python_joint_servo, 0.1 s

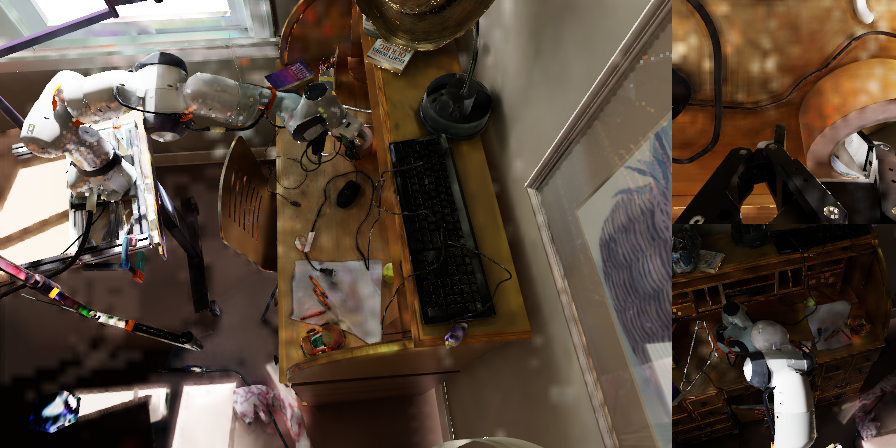R joints -25 62 22 -76 -37 155 24, 813 -110 36, 37 -8 -93, 21 98 0, 54. Camera 497 -978 1320, 12 43 -90, 96 -28 -1
arm.servo_j([-0.443, 1.084, 0.392, -1.318, -0.645, 2.699, 0.419])
arm.gripper.move(0.054)

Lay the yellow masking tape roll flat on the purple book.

arm.servo_j([-0.445, 1.080, 0.393, -1.323, -0.647, 2.699, 0.426])
arm.gripper.move(0.051)
